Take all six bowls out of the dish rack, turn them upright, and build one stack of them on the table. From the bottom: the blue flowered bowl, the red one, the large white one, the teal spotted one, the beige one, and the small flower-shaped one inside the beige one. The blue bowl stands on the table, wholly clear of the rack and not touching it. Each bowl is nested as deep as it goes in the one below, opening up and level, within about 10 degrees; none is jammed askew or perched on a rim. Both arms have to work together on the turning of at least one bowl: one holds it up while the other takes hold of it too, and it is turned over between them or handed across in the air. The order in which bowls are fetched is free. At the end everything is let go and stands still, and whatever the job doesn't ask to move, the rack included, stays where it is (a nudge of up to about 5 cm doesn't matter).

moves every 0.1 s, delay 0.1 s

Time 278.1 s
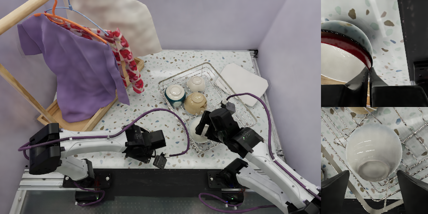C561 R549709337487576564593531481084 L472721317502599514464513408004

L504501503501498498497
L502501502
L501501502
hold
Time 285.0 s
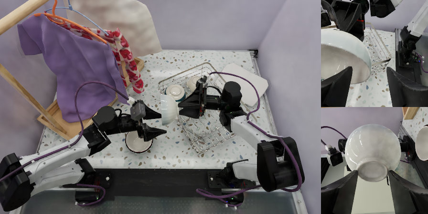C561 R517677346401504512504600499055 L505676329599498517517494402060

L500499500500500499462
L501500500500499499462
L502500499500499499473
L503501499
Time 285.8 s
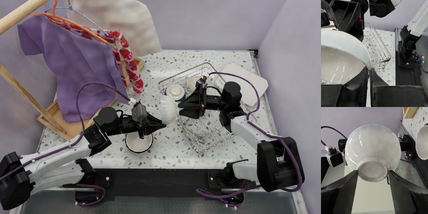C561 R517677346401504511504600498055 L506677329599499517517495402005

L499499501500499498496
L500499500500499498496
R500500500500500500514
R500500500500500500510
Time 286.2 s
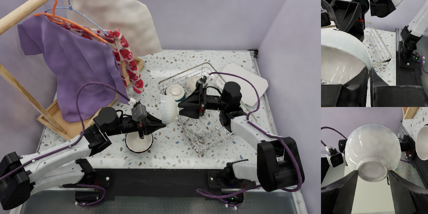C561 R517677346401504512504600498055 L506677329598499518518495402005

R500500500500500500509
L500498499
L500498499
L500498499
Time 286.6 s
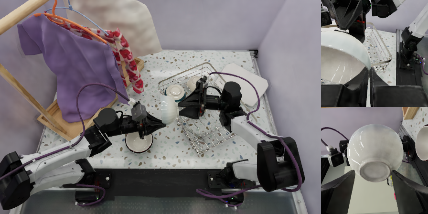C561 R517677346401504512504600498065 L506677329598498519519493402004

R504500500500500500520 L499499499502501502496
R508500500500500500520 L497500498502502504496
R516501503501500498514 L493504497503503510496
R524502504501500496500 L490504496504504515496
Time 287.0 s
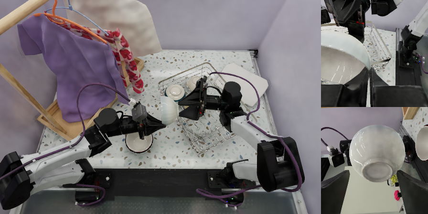C561 R517677347401504512504600498084 L506679329598500518518493402004

R520506511501502488500 L486502495506505520496
R512507517502502482500 L484501495508506523496
R503513519502502477500 L481502495509507525496
R501525521499504473500 L478508494508507527496
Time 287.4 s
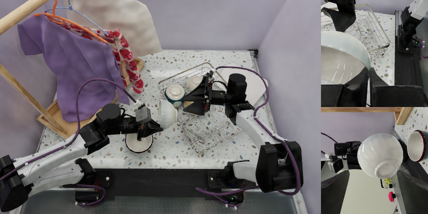C561 R522675352402512517513599505084 L503682327597518514514498401004

R501538522495506470500 L476512492507508529496
R500539521495507469500 L475515492506508530496
R501535522497507469500 L475517493506508531496
R503531523499507469500 L474519493506507531496
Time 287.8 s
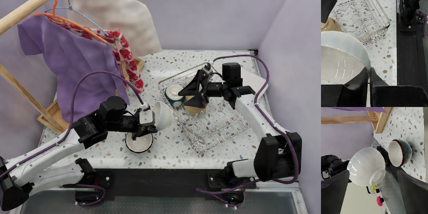C561 R521680360409536522538592504084 L498684325591541509507506400004

R504529526500507469500 L473518492507507531496
R504528527500508468500 L472517492507507531496
R505528527500508468500 L471515494507507531496
R506527527500508468500 L471513495507506531496
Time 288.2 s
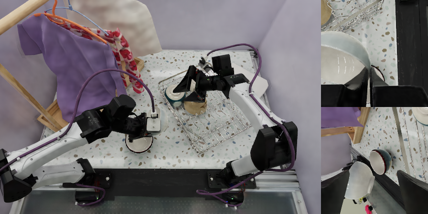C561 R520686368424558529562579503084 L493689322577564505497511401004

R507527527500508468500 L469513496507506531496
R508527527500509468500 L468512495507506532496
R509526527500509468500 L467511496507506532496
R510525527500509468500 L466511496507506532496
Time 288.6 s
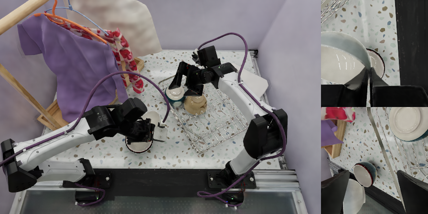C561 R518691376445576535581559501084 L488694320558582504486514402004

R511524527501509468500 L465510496506506532496
R512523526501508467500 L464510496506506532496
R513522524501508468500 L465508497506505531496
R514520522500508470500 L466505498506504528496
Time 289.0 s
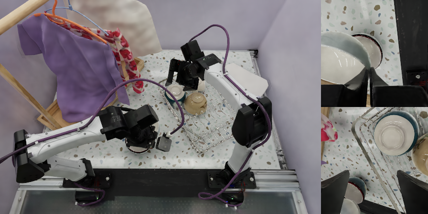C561 R517696385469586540593535496084 L483698318535594505476514404004

R515517515500507475500 L469502500505503523496
R516515511499506479500 L471499502504502520496
R515513507499505482500 L474498502504502517496
R513510508499505484500 L476497501503502516496
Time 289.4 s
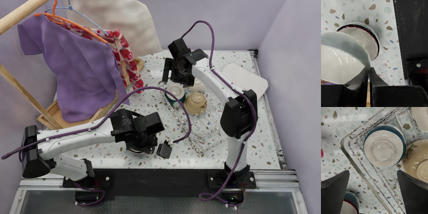C561 R517700391489589543598516493084 L479702317519598507470513405004

R511510505499504486500 L478496501503502514496
R510510503498503488500 L478497501502501513496
R510511503498503488500 L479498502502501512496
R509510503498503490500 L479498501502501511496
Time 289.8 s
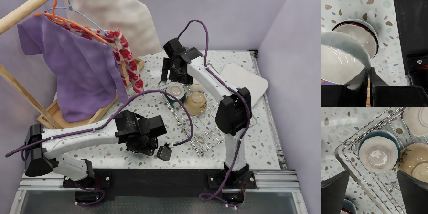C561 R518701394498590544599507491084 L478703317514599508468512406004

R508510502498503491500 L479499501502500511496
R508510499498502493500 L479500501501500511496
R507507498498502494500 L479500501501500510496
R507506499498502495500 L479500501501500510496
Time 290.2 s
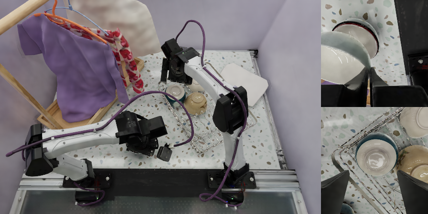C561 R519703395502590544599503490084 L478703317513599509467513406004

R506506498498502495500 L479500501501500510496
R506506498498502495500 L479500501501500510496
R506506498498502495500 L479500501501500510496
R506506498498502496500 L479500500500500510496
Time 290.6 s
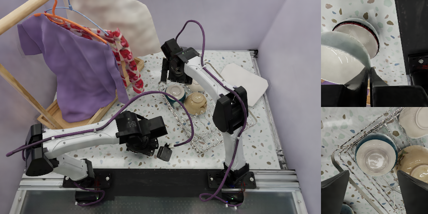C561 R519703395503589545599502490084 L477703317513599510467514407004

R506505498498502496500 L481500499500500509496
R504503499499501498500 L485500499499500508496
R503500500 L490500499499500505496
L494500499499500503496
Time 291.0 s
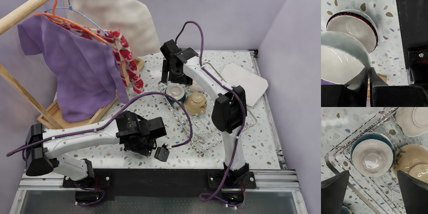C561 R520705394506590543599499488084 L474703317506599510466512407004

L498499499
hold
hold
L502499500
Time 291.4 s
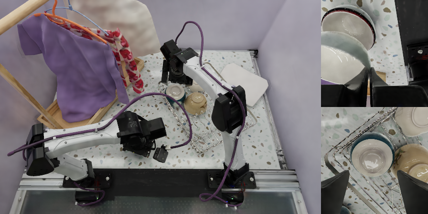C561 R520705394507590543599498488084 L472703317504599510466510407004

L502499500
L502499500
L502499500
hold
L502499500
L502499500
R499503500 L502502501
R498507500 L502506501
R498515500499500501500 L503513502
R499523499 L504520502501500498496
R499526499 L503527502
R497525499499500502500 L504528502
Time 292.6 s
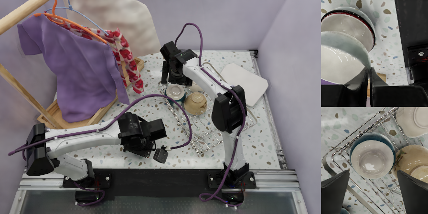C561 R520708394507590542599498488084 L472706317503599510465510407004

R496517500 L505521503
R496514501 L506517503501500497496
R496511500 L506516503
R496510499 L504516502
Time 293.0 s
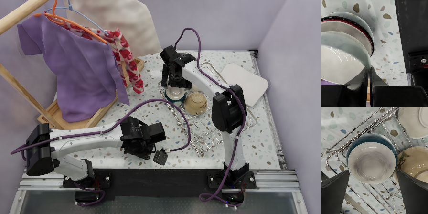C561 R520712394507590542599498488084 L472712317504599510465511407004

R497510498 L502515502
R497509497 L502514502
R498509497 L503514502
R498508497 L502514502
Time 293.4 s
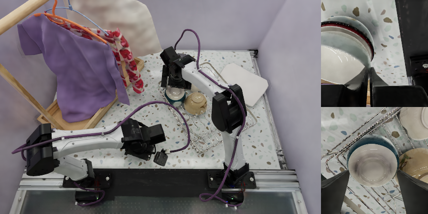C561 R520714395506590543599498488084 L473715317505599510465511407004

R498507497 L502513502
R498506497 L501513502
R498505497 L501511502
R498506496 L500509501
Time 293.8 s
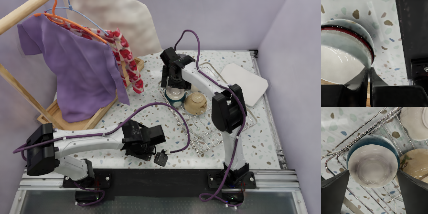C561 R520714395506590543599499488084 L473717317506599510465512407004

R498506496 L500508501
R498505497 L500508501
R498501498 L500507502
R498499500 L501507502
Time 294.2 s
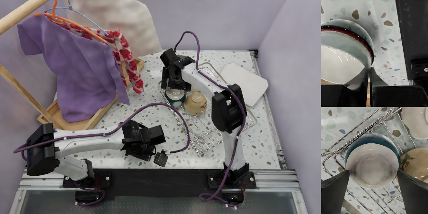C561 R520716394506591542599499488084 L473717317506599510465512407004

L501506502
L501505501
L501505501
L501505501
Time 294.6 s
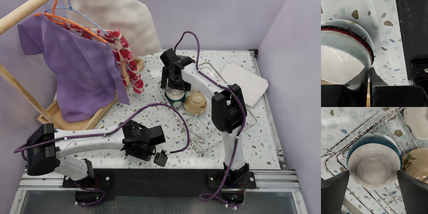C561 R519716394505591542599500488084 L473718317505599510466512407004

L501505501
L501504501
L501504501
L501504501
L501504501
L501504501
L501504500
R501498500500500500484 L501504500
R501498500500500500484 L501504500
R501497500500500500482 L501503500500500500515
R500497500500500500492 L501503500500500500515
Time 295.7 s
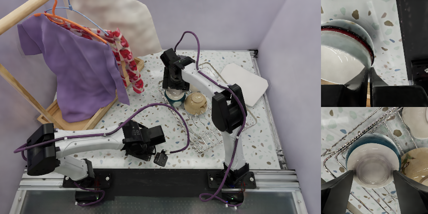C561 R519716394505591542599500488069 L473718317506599511466512407005

R500497500500500500489 L501502500500500500513
R500498500499499500493 L498498498
R500499500499499500488 L497494497
R500500500499499500492 L496493497
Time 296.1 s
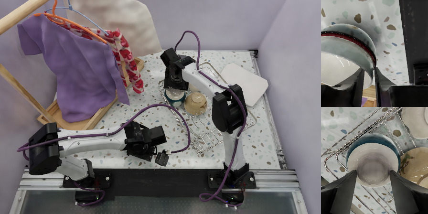C561 R520715394505590542599500488059 L474720318506599512466513407018

R500500500499499500460 L495484496
R500500500499499500460 L495476495
R500499500499500500460 L496468495498500498500
R501498500 L499461496498499495500
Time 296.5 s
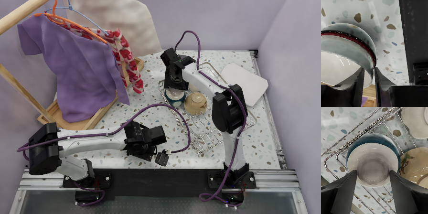C561 R520715394505590542599500488058 L474719318506599512466513407018

R502497499 L501461497496498489500
R503495498 L504462498495497484500
R503487498 L510463499494497479540
R504479498 L515464500494497475540
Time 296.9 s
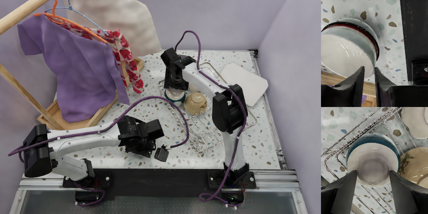C561 R520715394505591542599500488058 L475712319513599510470514406024

R504465498 L520466500494498473530
R504453500 L523468498494499472500
R503457501 L520473495494501478500
R503457500 L518477493494501479500
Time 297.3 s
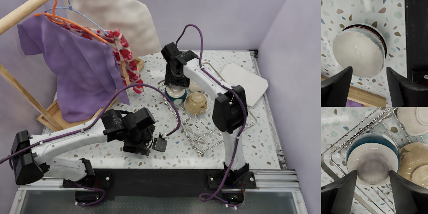C561 R520706393504591542599501488058 L478706322534594509479517404059

R505461498 L517479493493501480500
R505465497 L515479493494501480500
R504466496498500500490 L517476494493500477500
R506469492497500502490 L519474494493500474500
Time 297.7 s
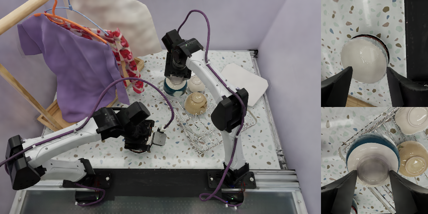C561 R519691394502590545599504489058 L482703324548588507484517403059

R507475486496499506490 L521472495492500471500
R507478484497499511490 L524469494492500470500
R506486479498498516490 L526467494492500469500
R505482475501498522490 L527465494492500468500
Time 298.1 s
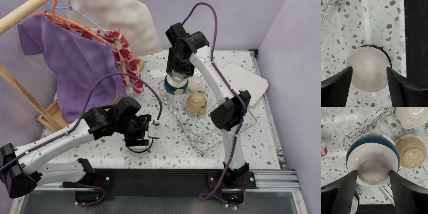C561 R521685390497592539599508489058 L486699326565576506491515402059

R500476476507498529490 L526465494492500468500
R493473482510498533490 L526462494493500467500
R489477487511498535490 L527460494493501467500
R486481489510498535490 L526459495494501467500
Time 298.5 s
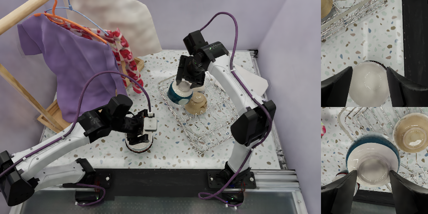C561 R526684378479591536595527488058 L491695327581558506500511401059

R485484489509497535490 L526457497494501467500
R485482488509497536490 L525456497494501467500
R485478487510497537490 L524454497495501466500
R485475486510496537490 L523452497496501466500
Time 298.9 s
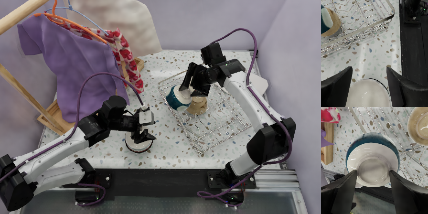C561 R527685370456581538584552487058 L497691329592537508507504400059

R485473485510496537490 L521452497497501468500
R486473484510495537490 L519450497498501469500
R487473483509495537490 L516454497499502474500
R488473481509494537490 L513462495499502478500
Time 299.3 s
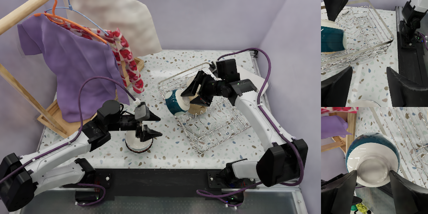C561 R528685362435564541566574487058 L503685330598514511512497401059

R489471480510493537490 L509469494499503484500
R491470478510493537490 L506475492500503489500
R492469477510493536490 L503479493500503492500
R493468476511493535490 L503484492500503495500
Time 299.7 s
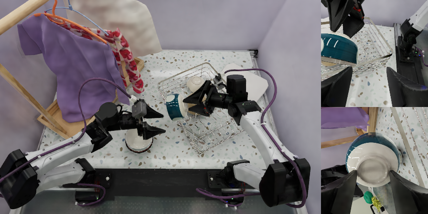C561 R527685355420542543541590488058 L505680331599501512512495401059

R491468478511492531490 L502487493500503496500
R491469480511492527490 L502489492500503497500
R488469486511493521490 L501490493500503498500
R486472489510494516490 L501492493500503498500
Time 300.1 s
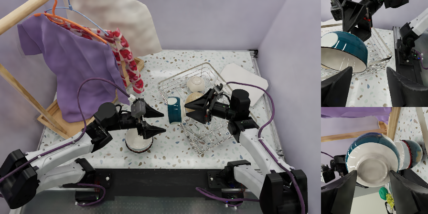C561 R526683349412519543516598490058 L505678331599499512512494401059

R484475492510496511490 L501492495501503498500
R484480493508496507490 L501493496
R487486497507498505490 L500494498
R492490501506501503490 L500495499
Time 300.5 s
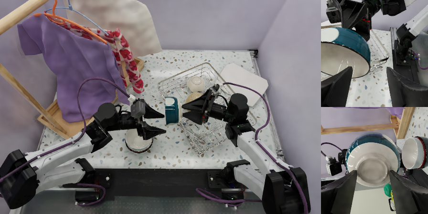C561 R522679346408509539507600494058 L505677330600498510510493401059

R492492503505502503490 L500496500
R491494503504502502490 L500497501
R490494503504501502490 L500498502
R492494503505501502490 L500498502
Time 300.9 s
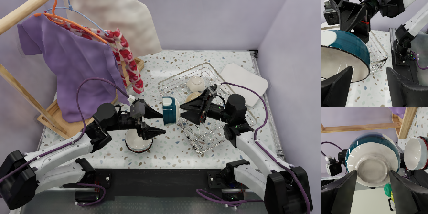C561 R519678346408508539507600495058 L505677329600498509509494401059

R495494504505502503490 L501498502
R497493505505502503490 L501498502
R498493505505501503490 L500498502
R498495504504501502490
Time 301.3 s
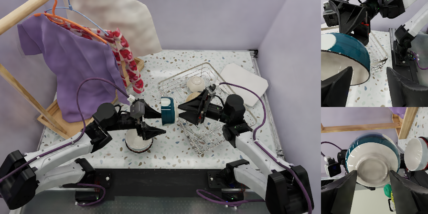C561 R518678345408508539507600495058 L505676329600497509509494401059

R498495503504501502490
R498494502504501502490
R498494501504500502490
R499495501503500502490
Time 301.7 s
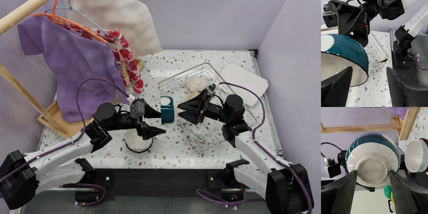C561 R518678346408507539506600496058 L506676329600497509509494401059

R500497501
hold
hold
hold
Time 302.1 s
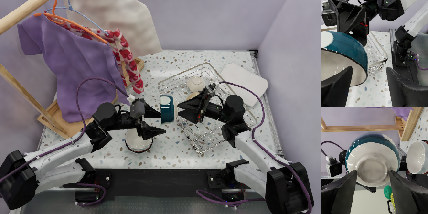C561 R517677346408504540504600499058 L506676329600497509509494401059

hold
hold
L500501501500500500462
L499501501500501500462
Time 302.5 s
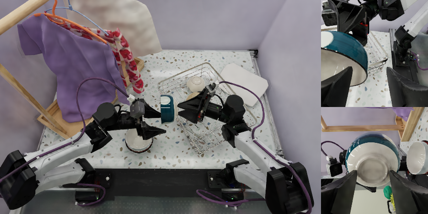C561 R517677346408504540504600499058 L506676329600497509509494401054

L499502502500502499474
L498502502500503499500
L498501502500502499477
L498501500500502499477
